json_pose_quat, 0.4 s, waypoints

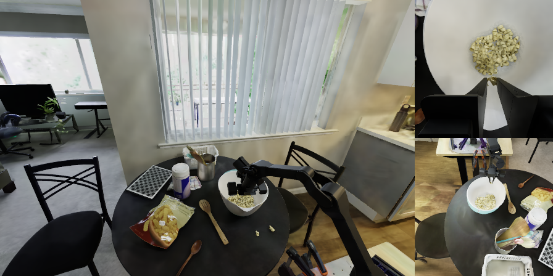R 495 154 184, 39 -6 -92, -19 -98 -2, 13. Camera -83 519 810, 87 -25 -42, -27 -96 1
{"arm": {"position": [0.495, 0.154, 0.184], "rotation": [0.010, 0.975, -0.094, 0.203], "gripper": 0.013}}

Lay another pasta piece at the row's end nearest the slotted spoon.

{"arm": {"position": [0.405, 0.193, 0.190], "rotation": [0.021, 0.968, -0.068, 0.239], "gripper": 0.010}}
